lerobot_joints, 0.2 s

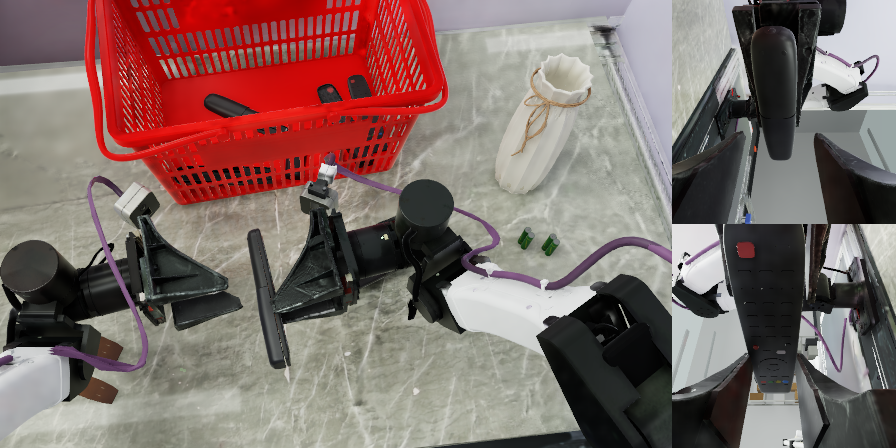R joints 34 112 57 54 -71 90, 242 61 209, -25 97 0, -1 -1 -100, 35. L joints -1 87 27 59 74 -90, 260 127 211, 25 -97 0, 0 0 100, 60. Camera 14 0 870, 44 0 -90, -1 -100 0
{"right_j1.pos": 33.6, "right_j2.pos": 112.0, "right_j3.pos": 57.2, "right_j4.pos": 53.9, "right_j5.pos": -70.9, "right_j6.pos": 90.0, "right_grip.pos": 37, "left_j1.pos": -0.9, "left_j2.pos": 87.0, "left_j3.pos": 27.2, "left_j4.pos": 59.0, "left_j5.pos": 74.4, "left_j6.pos": -89.8, "left_grip.pos": 65}

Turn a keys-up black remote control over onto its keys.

{"right_j1.pos": 33.7, "right_j2.pos": 112.1, "right_j3.pos": 57.6, "right_j4.pos": 53.9, "right_j5.pos": -71.1, "right_j6.pos": 90.1, "right_grip.pos": 0, "left_j1.pos": -0.9, "left_j2.pos": 87.0, "left_j3.pos": 27.2, "left_j4.pos": 59.0, "left_j5.pos": 74.4, "left_j6.pos": -89.8, "left_grip.pos": 65}
